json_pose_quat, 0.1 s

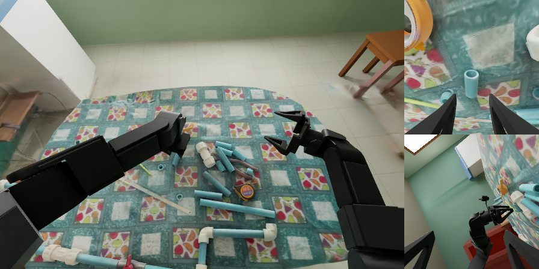R 532 -193 165, 47 88 -7, -49 19 -85, 88. L 491 134 52, -17 4 -98, -25 -97 0, 41. Base. Camera 219 21 654, 50 2 -86, 0 -100 -3
{"right": {"position": [0.532, -0.193, 0.165], "rotation": [0.682, -0.634, 0.364, 0.017], "gripper": 0.088}, "left": {"position": [0.491, 0.134, 0.052], "rotation": [0.010, -0.988, 0.127, 0.087], "gripper": 0.041}, "base": [0.000, 0.000, 0.000]}

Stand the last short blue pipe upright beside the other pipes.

{"right": {"rotation": [0.682, -0.635, 0.363, 0.017]}, "left": {"position": [0.489, 0.131, 0.042], "rotation": [-0.005, -0.988, 0.123, 0.088], "gripper": 0.040}}
